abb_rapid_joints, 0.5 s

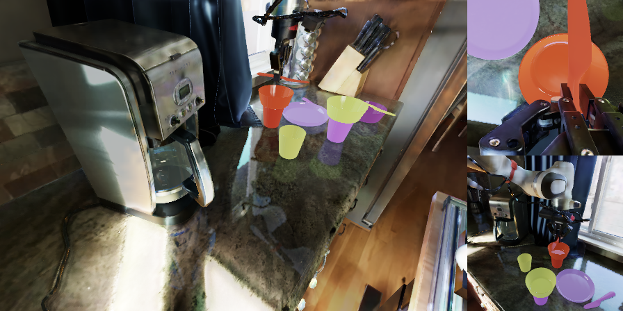R joints -12 20 1 -95 0 116 -23, 649 -121 185, 0 0 -100, -20 98 0, 15. Camera 270 537 428, 52 -60 -61, -75 -66 1
MoveAbsJ [-11.8,19.9,1.3,-94.8,-0.4,115.9,-22.5], vmax, fine, tool0;
g_MoveTo 15.4;

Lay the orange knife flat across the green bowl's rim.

MoveAbsJ [-15.0,8.7,0.9,-109.8,-0.1,119.5,-23.1], vmax, fine, tool0;
g_MoveTo 0.0;
